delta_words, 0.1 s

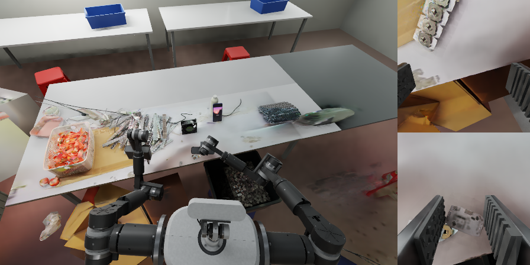R 43 1101 735, -1 81 58, 100 1 0, 32. L -347 1077 623, 1 100 -2, 100 -1 -6, 80. Camera 1163, 1 78 63, 100 -2 0

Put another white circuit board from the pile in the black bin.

R right 1 up 1 away 1 tipaway 0 close 6 L right 0
